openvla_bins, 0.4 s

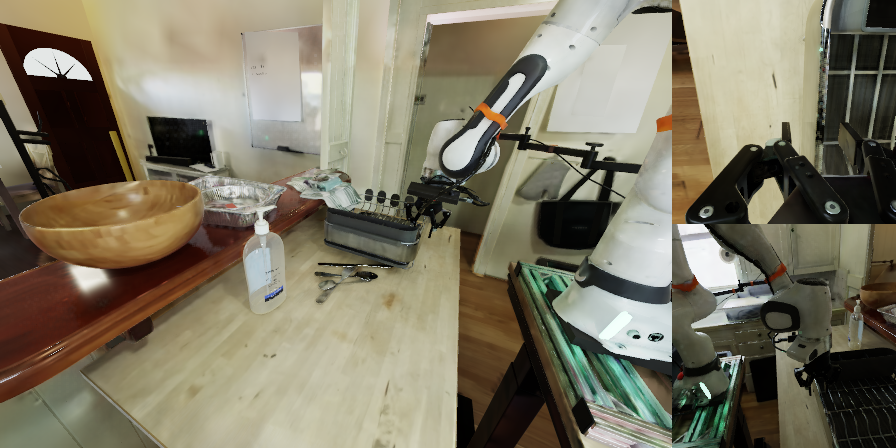R 286 28 803, -6 90 43, -88 -24 40, 46. Camera 464, 4 -90 -43

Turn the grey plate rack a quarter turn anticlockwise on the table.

128 129 128 128 128 128 141
